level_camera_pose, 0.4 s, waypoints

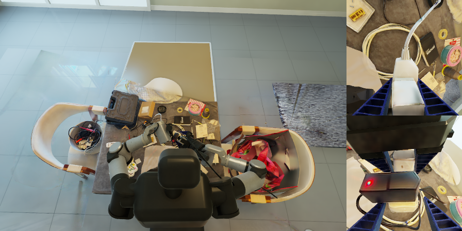R 20 1227 497, -67 44 60, 49 -35 80, 67. L -33 1228 528, 11 91 41, 45 -41 79, 45. Camera 1401, -1 88 47, 100 1 0
R505807374433544560549465580067 L492807382511591541545459579045

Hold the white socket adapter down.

R504808375434545560549465580025 L492807382512590541545458579000
